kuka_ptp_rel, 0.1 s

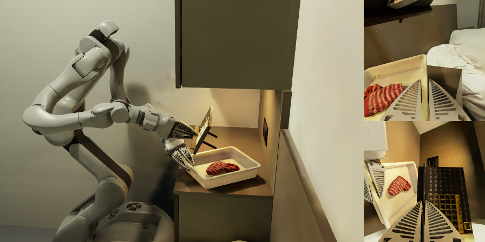R joints -100 -32 40 -143 -28 11 38, 449 -281 217, 85 35 -40, 43 0 90, 5. L joints 58 6 47 -113 26 35 -17, 432 -254 50, 58 -70 -41, -81 -51 -29, 17. Camera 554 -1766 822, -10 93 -34, 99 10 0

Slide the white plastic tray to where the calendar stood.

R: GRIP(0.0)
L: PTP_REL {A1 0.91, A2 0.73, A3 -0.94, A4 -1.37, A5 -0.11, A6 0.02, A7 0.03}
L: GRIP(0.0)
